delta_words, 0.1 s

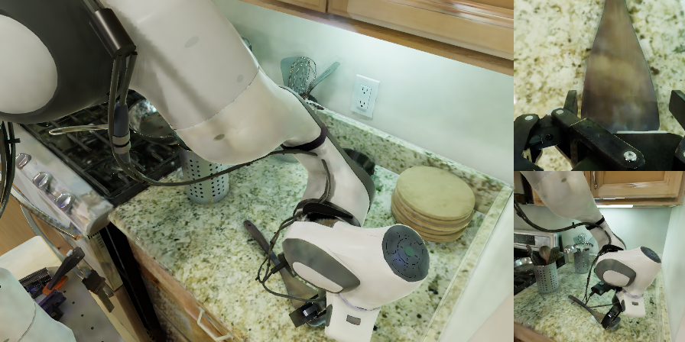R 120 685 361, -18 94 30, 86 0 51, 88. Camera 706, 0 67 75, 100 0 0

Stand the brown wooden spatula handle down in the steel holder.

R left 4 down 9 near 1 ccw 1
